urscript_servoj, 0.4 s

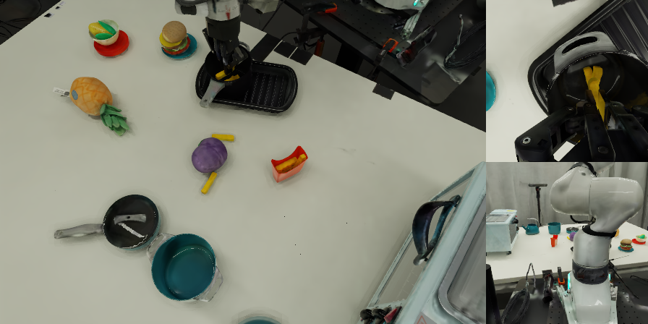R joints -18 25 6 -125 -6 151 -5, 546 -108 71, -1 -1 -100, 2 100 -1, 10. Camera 890 335 665, -30 -34 -89, -74 68 -1
servoj([-0.3095, 0.4416, 0.1093, -2.1891, -0.1059, 2.6364, -0.0941])
rq_move(225)

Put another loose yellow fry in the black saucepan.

servoj([-0.3137, 0.4660, 0.1108, -2.1949, -0.1056, 2.6676, -0.1162])
rq_move(255)
